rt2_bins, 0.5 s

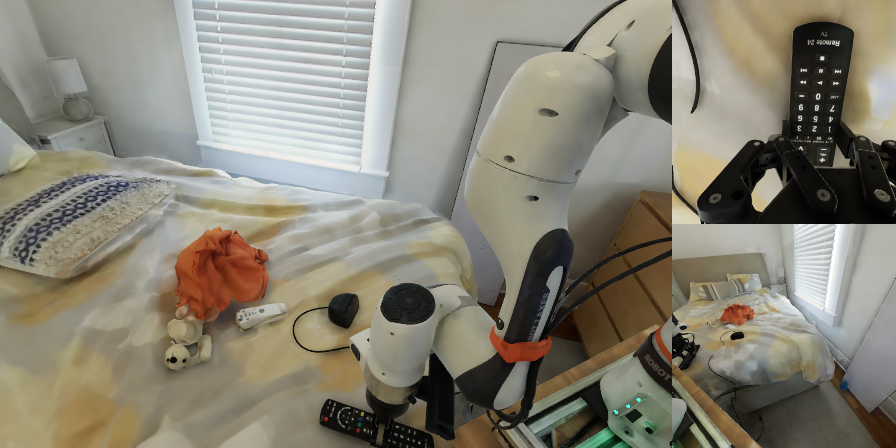R 190 414 29, 0 -1 -100, -76 65 -1, 50. Camera -68 646 712, 75 -35 -56, -40 -91 4

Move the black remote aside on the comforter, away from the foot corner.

0 128 128 128 128 128 128 37
